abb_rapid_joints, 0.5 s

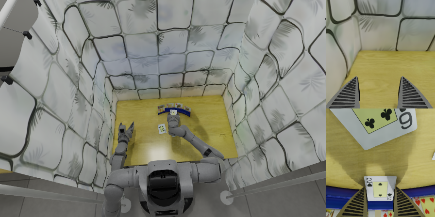R joints -54 -28 -43 -107 -108 30 67, 591 -113 21, 71 -8 -70, 12 99 0, 60. L joints 104 16 -6 -140 -24 45 12, 494 273 101, 86 0 -50, 1 -100 1, 89. Camera -147 -12 1447, 49 -1 -87, -6 -100 -3
T_ROB_R: MoveAbsJ [-54.4,-28.4,-43.4,-106.6,-107.9,30.3,67.2], vmax, fine, tool0;
T_ROB_R: g_MoveTo 59.6;
T_ROB_L: MoveAbsJ [104.0,15.9,-6.2,-139.9,-23.6,45.2,11.8], vmax, fine, tool0;
T_ROB_L: g_MoveTo 89.0;

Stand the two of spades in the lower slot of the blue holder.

T_ROB_R: MoveAbsJ [-62.5,-24.2,-36.2,-112.2,-109.8,22.5,69.7], vmax, fine, tool0;
T_ROB_R: g_MoveTo 49.0;
T_ROB_L: g_MoveTo 90.0;
